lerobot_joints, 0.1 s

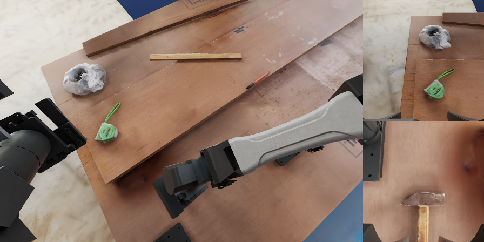R joints 73 113 79 -32 -7 -16, 118 106 23, 0 43 -90, 100 0 0, 46. L joints 0 75 80 -48 -1 -1, 340 303 247, 74 2 -67, 3 -100 0, 74. Camera 120 132 584, 31 -21 -93, -56 -83 0
{"right_j1.pos": 72.6, "right_j2.pos": 112.9, "right_j3.pos": 79.1, "right_j4.pos": -31.7, "right_j5.pos": -7.4, "right_j6.pos": -16.1, "right_grip.pos": 62, "left_j1.pos": 0.5, "left_j2.pos": 75.0, "left_j3.pos": 80.2, "left_j4.pos": -47.6, "left_j5.pos": -0.8, "left_j6.pos": -0.7, "left_grip.pos": 100}

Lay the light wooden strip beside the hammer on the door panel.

{"right_j1.pos": 70.9, "right_j2.pos": 106.0, "right_j3.pos": 87.0, "right_j4.pos": -41.7, "right_j5.pos": -7.9, "right_j6.pos": -16.7, "right_grip.pos": 61, "left_j1.pos": 0.5, "left_j2.pos": 75.0, "left_j3.pos": 80.2, "left_j4.pos": -47.6, "left_j5.pos": -0.8, "left_j6.pos": -0.7, "left_grip.pos": 100}
